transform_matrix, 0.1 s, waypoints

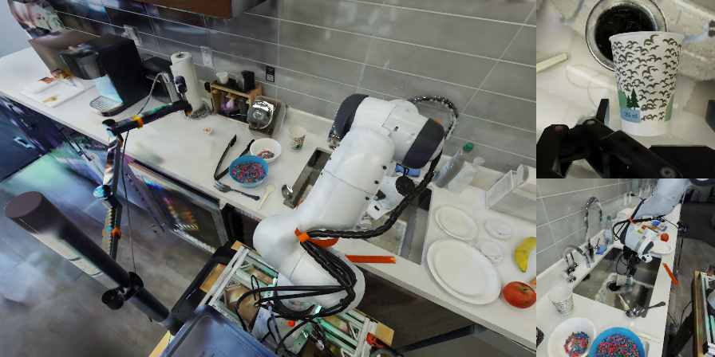R 535 -114 106, 31 15 -94, 42 -91 0, 88. Camera -223 -43 1052, 55 34 -76, 52 -86 0
matrix: 0.854 0.420 0.306 0.535 0.394 -0.908 0.146 -0.114 0.339 -0.004 -0.941 0.106; gripper: 0.088

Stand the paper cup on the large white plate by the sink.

matrix: 0.852 0.425 0.306 0.554 0.402 -0.905 0.138 -0.101 0.336 0.006 -0.942 0.057; gripper: 0.089
